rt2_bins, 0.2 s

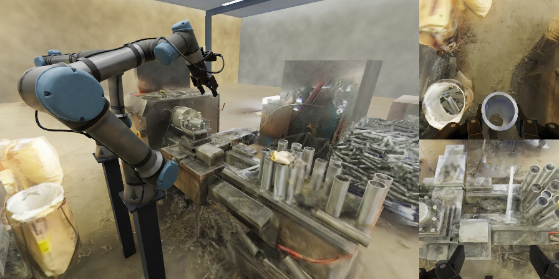R 370 -334 1352, 49 2 -87, 1 -100 -1, 88. L -121 810 1262, -1 30 -95, 98 17 4, 44. Camera -240 -1058 1496, 60 71 -37, 76 -64 0

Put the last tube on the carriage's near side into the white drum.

0 128 128 128 128 128 128 0 54 100 87 117 129 169 243
